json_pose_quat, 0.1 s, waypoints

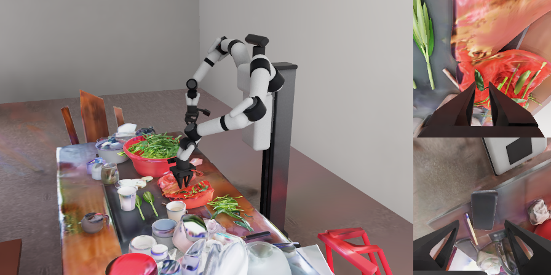R 198 -414 119, 0 -1 -100, 42 91 -1, 89. L 431 204 64, -1 -1 -100, -97 -23 1, 25. Camera 845 1713 860, -31 -89 -34, -94 33 0
{"right": {"position": [0.198, -0.414, 0.119], "rotation": [0.002, 0.217, 0.976, -0.003], "gripper": 0.089}, "left": {"position": [0.431, 0.204, 0.064], "rotation": [0.005, 0.783, -0.622, -0.001], "gripper": 0.025}}

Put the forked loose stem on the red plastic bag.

{"right": {"position": [0.199, -0.415, 0.119], "rotation": [0.002, 0.222, 0.975, 0.001], "gripper": 0.090}, "left": {"position": [0.406, 0.223, 0.084], "rotation": [-0.001, 0.673, -0.740, -0.003], "gripper": 0.020}}
